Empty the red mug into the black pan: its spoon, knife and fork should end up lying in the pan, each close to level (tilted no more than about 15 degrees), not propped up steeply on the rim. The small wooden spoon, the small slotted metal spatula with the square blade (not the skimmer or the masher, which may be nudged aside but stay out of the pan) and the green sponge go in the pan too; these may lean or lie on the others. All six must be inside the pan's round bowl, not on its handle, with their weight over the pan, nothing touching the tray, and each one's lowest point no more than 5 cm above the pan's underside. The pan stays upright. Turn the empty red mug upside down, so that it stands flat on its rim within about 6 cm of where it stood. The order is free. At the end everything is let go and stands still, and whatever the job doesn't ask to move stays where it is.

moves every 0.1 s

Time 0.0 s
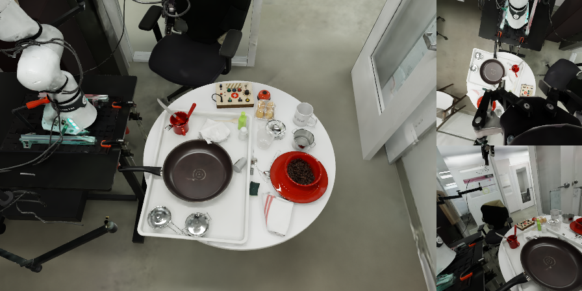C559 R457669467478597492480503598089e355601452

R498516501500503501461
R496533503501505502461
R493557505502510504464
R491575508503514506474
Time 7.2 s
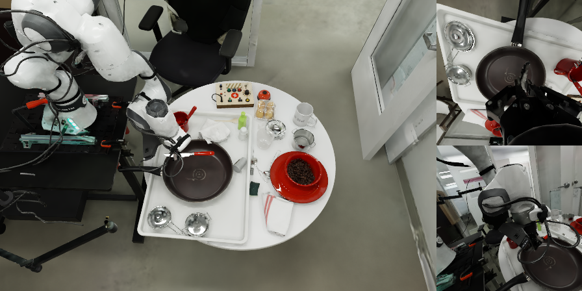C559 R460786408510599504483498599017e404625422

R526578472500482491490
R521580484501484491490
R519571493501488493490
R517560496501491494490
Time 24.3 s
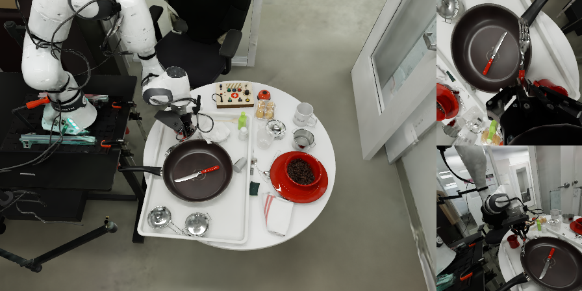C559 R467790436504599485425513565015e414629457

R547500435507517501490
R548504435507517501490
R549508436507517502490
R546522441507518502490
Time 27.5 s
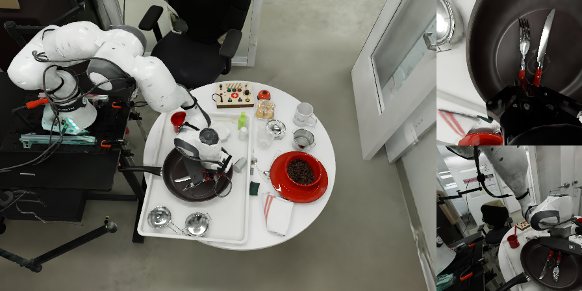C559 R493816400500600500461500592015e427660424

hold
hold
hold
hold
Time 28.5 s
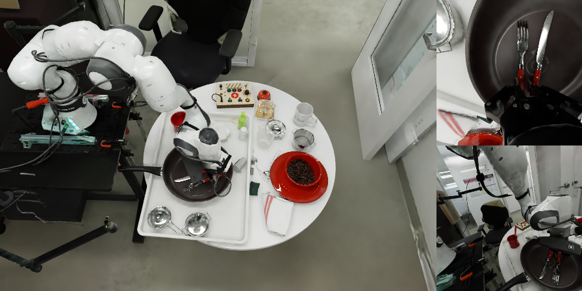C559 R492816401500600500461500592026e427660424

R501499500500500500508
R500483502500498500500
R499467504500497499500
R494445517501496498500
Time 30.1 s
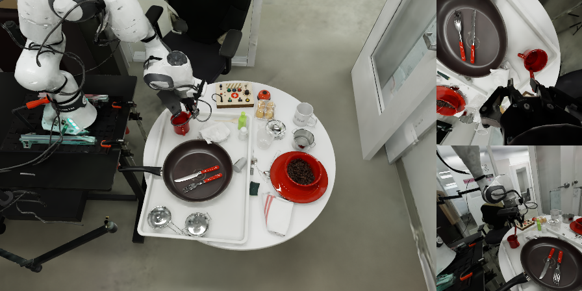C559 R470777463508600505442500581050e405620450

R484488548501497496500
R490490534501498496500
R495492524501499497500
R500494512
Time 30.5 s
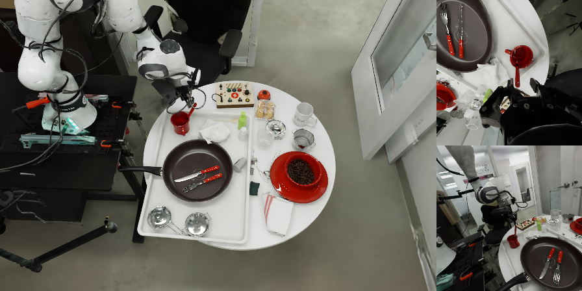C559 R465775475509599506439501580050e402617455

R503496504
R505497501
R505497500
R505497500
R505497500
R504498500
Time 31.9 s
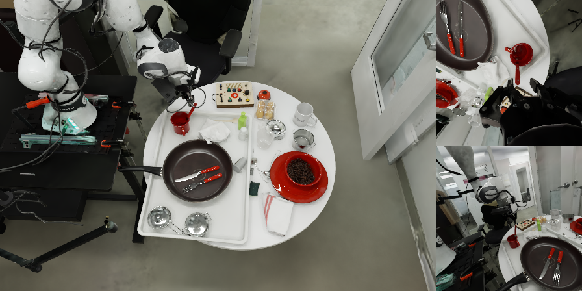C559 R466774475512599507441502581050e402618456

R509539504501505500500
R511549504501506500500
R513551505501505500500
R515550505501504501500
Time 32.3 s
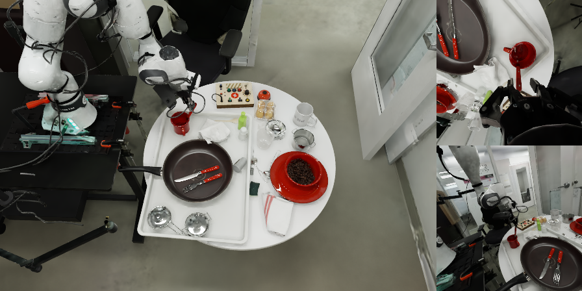C559 R467784476512599507443501582050e409624457

R513542504500503501500
R513534504500503500500
R511523503
R509516501
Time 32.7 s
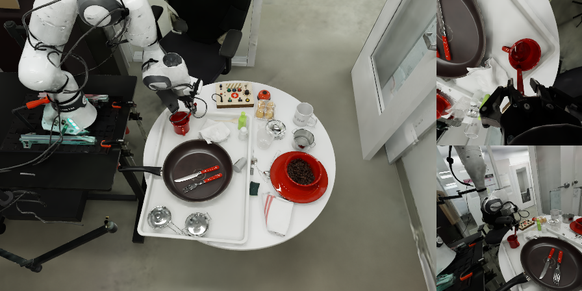C559 R468791477512599508443501582050e415630458

R508511500500503500460
R507508500500503500460
R507508500500503500460
R506509500500503501463
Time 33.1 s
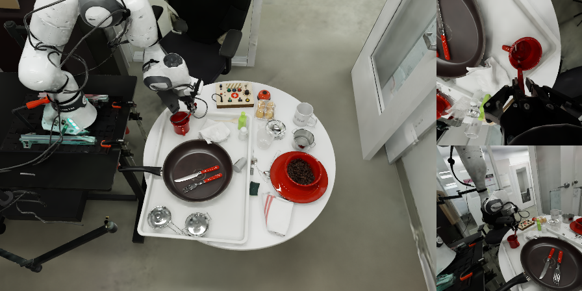C559 R469792477512599508444501583024e416631458

R505508499500502501472
R503507500499501501481
R500506499499500501484
R498505499499500501484
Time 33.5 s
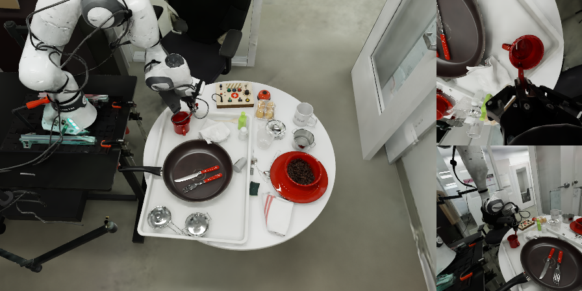C559 R471793477513599507446501584017e417632459

R499491500500500501484
R500476501
R506456504497499507490
R512435508494499511490
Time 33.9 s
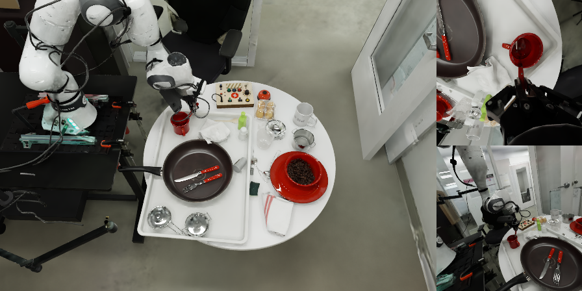C559 R472790477509599506446500584017e414630460

R519420500489500518490
R522413493486501523490
R519439465486502523490
R516470439487504520490
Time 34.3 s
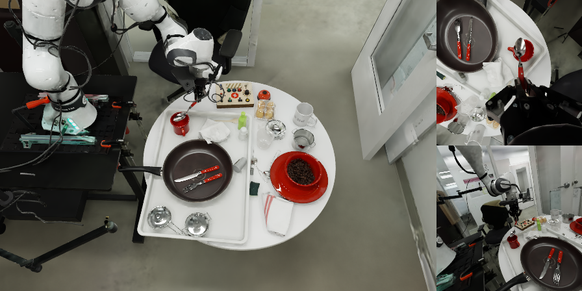C559 R478770474487599493447499585017e406623463

R512504420489505518490
R510525414491506516490
R511533416493505515490
R513534420495503515490
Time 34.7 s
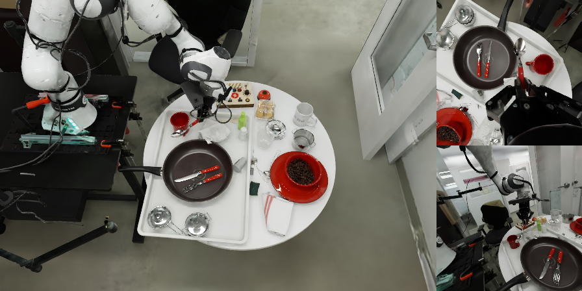C559 R480776447471594484455501589017e414630459

R515535424496503515490
R517537427496503515490
R516549443496503515490
R514562457496503515490
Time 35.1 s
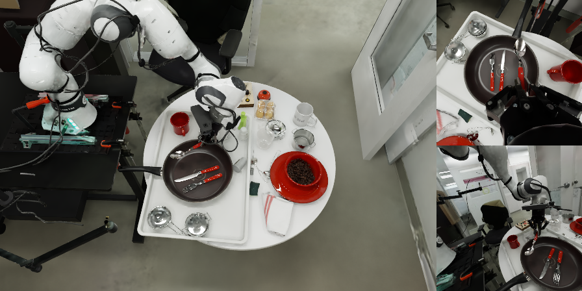C559 R482788425456588480461501592017e426647454

R512567476497503514490
R511567488497502513490
R511557496498502509490
R512547500499502506490
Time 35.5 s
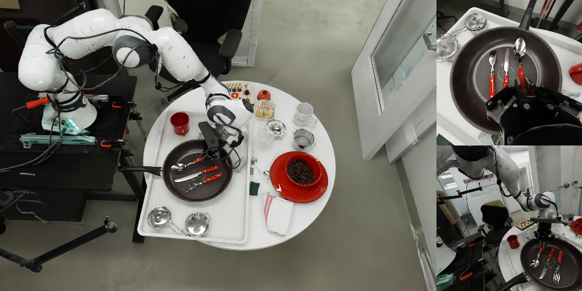C559 R482809420446581477462501592017e433670452

R512531502501503503490
R511519502502503502490
R510507502503503500490
R509500502503503500490
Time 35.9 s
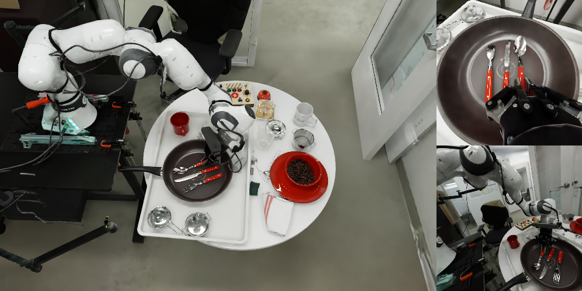C559 R483817420444579475461502592017e435681452

R508497503503503499490
R507496504503503499490
R505496504503503500490
R504496504504503500490
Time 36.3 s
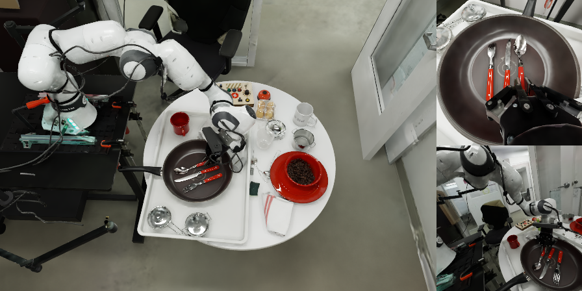C559 R485816420444579475462502592017e435682451

R503496504504503500490
R502497503503502500490
R501497503
R499498503
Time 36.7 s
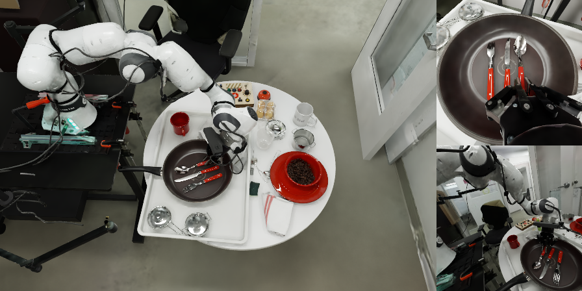C559 R485816420444580479464500593017e435682449

R499498503
R499499502
R499498501
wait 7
R498499499
R498499499
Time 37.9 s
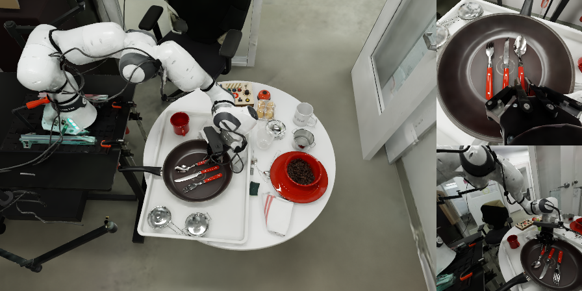C559 R486816421444580479464499593017e435682449

R498500499
hold
hold
hold
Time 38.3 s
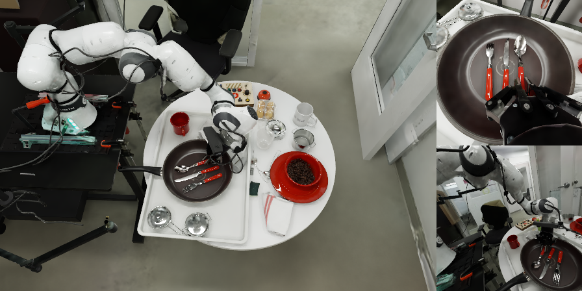C559 R485816421443580479464499593017e435682449

hold
hold
hold
R501500500500500499516
R501500500500500499516
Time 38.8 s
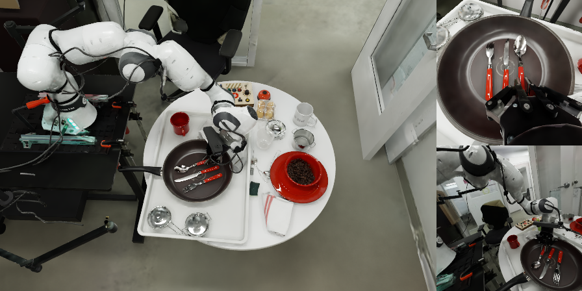C559 R485815421443580479464499593020e435682450

R501500500500500499516
R501500500500500499509
R502486501501502496500
R502471503501504493500
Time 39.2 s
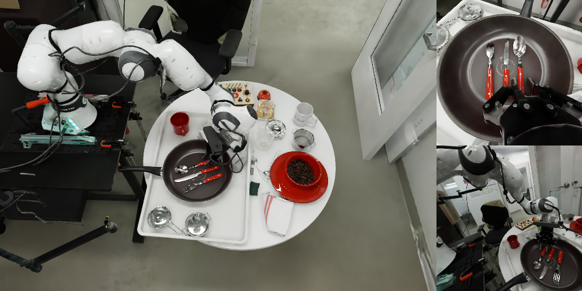C559 R486814421445581479464499593033e434678450

R505450515502507487500
R507433528503510482500
R509435550503511480500
R509444568503512480500
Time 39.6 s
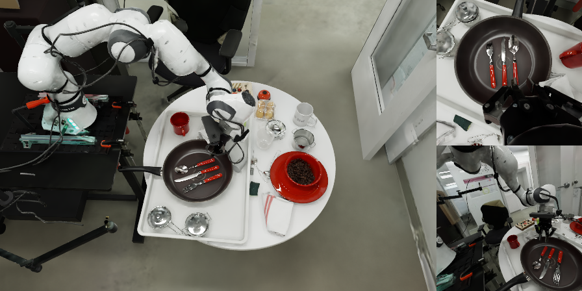C559 R492799428459590486471502596033e431660452

R510463582504512480490
R512479587504512481490
R514495586504512481492
R517504582503513481500
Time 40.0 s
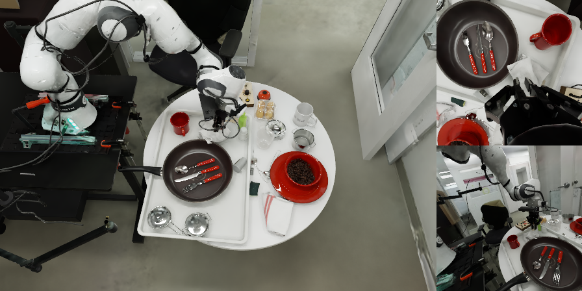C559 R497792453478597494481502598022e426647459

R518511574503512483500
R518514567503511485500
R516514555503510487500
R516514546503509489500
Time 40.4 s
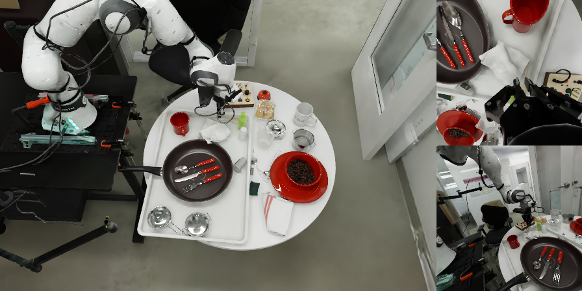C559 R502794473494600498490502599022e424646466

R514514533502507492500
R512513525502505494500
R509510517501504497500
R507508511501503498500
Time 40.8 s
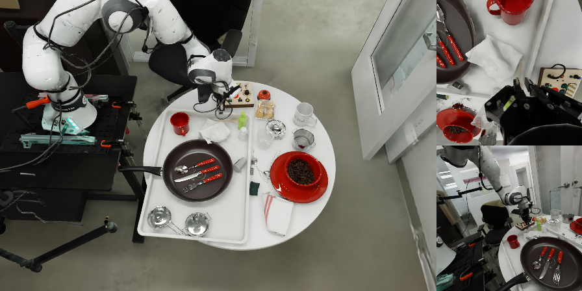C559 R503796479499600499493501600022e424648469

R506507509501503499500
R506506508
R506506507
R505506507
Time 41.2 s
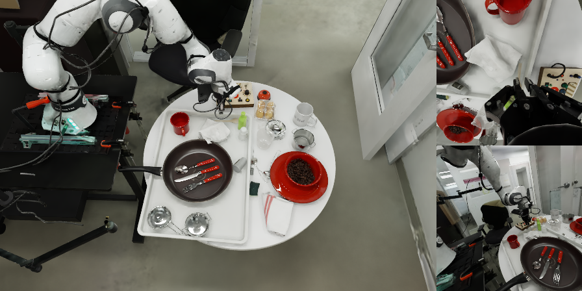C559 R504796479500600499495501600022e424648470

R505506507
R505505506
R505504503
R504502501
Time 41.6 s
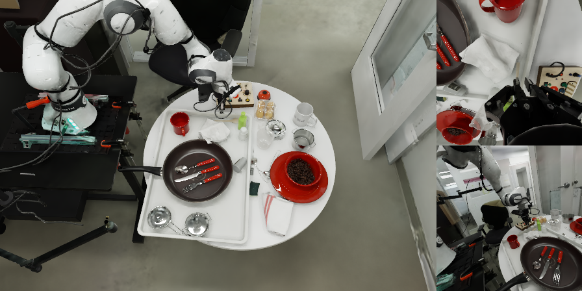C559 R504798481500600499496501600022e425649470

R503500499
hold
hold
R498499499
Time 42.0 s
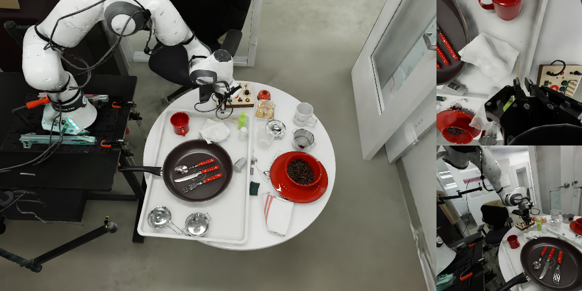C559 R505798481501600500496500600022e425650470

R498499499
R498499500
R498499499
R498499499
R498499499
R498499499
R499514498
R500529497500501501500
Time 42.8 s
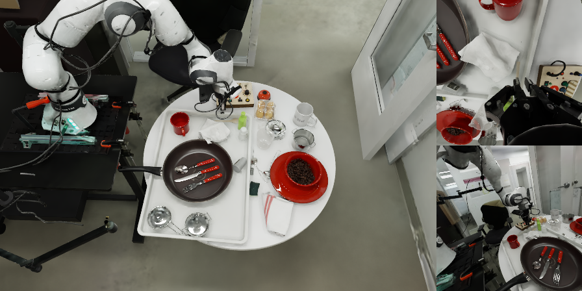C559 R505799481500600499496501600022e425651469

R502541497
R506549497
R509547499
R510542502
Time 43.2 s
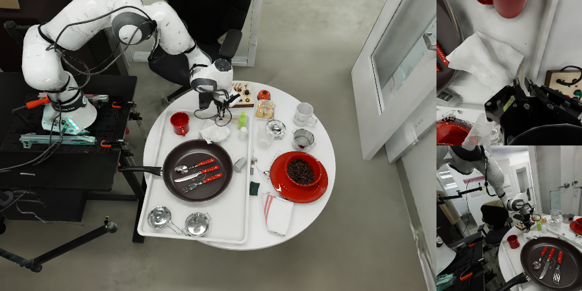C559 R503811479497600499497501600022e429659469

R511531504
R511521504
R510513503
R509509502
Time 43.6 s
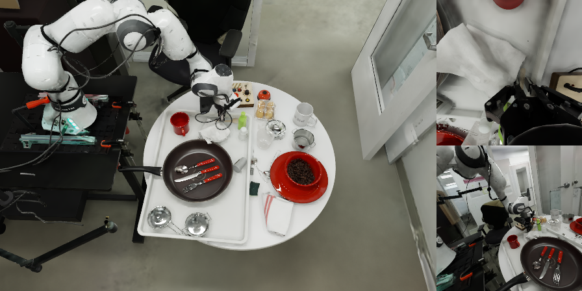C559 R504817480498600499496501600022e430665469

R508508502
R507508502
R507509502
R507510501
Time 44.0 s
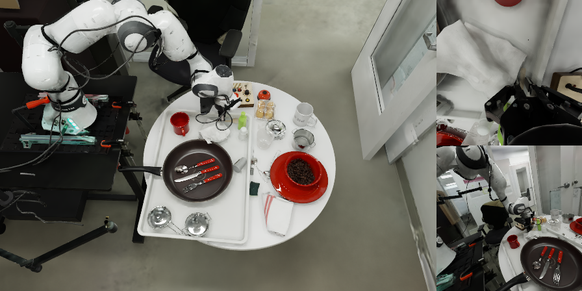C559 R504818480498600499496501600022e430666469

R507508501
R506507501
R506505502
R506504502
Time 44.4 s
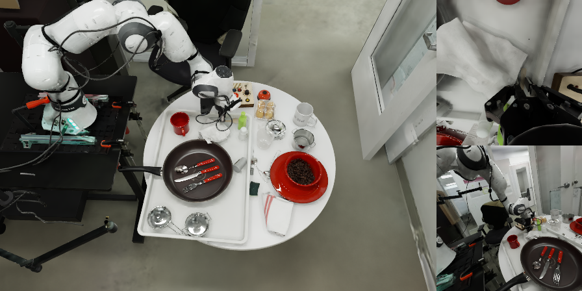C559 R504819480498600499496501600022e431667469

R506504502
R506504501
R505504501
R503504500
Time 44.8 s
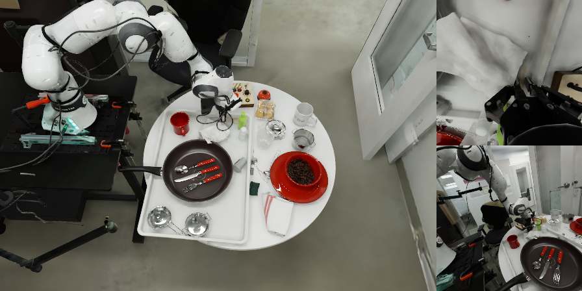C559 R506819480499600500496500600022e431667469

R501504500
R500504500
R499504500
R499504500
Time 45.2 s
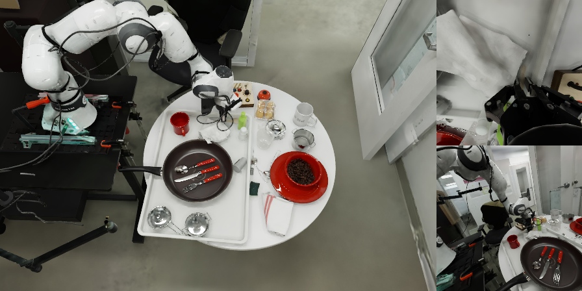C559 R506819480500600500497500600022e431668469

R499504500
R499504500
R499503500
R499503500
R499503500
R499503500500501500478
R499503500500501500478
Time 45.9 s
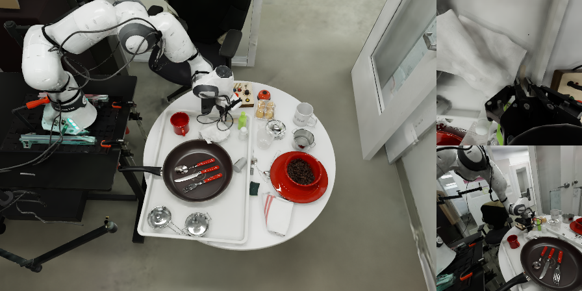C559 R506819481500600500497500600016e431668470

R498503499500501500480
R498502497499500500488
R498502497499500500488
R498502497499500500488
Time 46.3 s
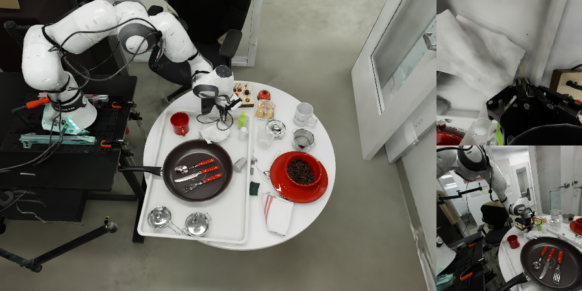C559 R507819481500600500497500600012e431668470

R498501497
R498502497
R498502497
R498501497
R498502497
R498502497
R498502497
R498502497
R498502497
R498501497
R498502497
R498490498
R498478499
R494463499
R490447499
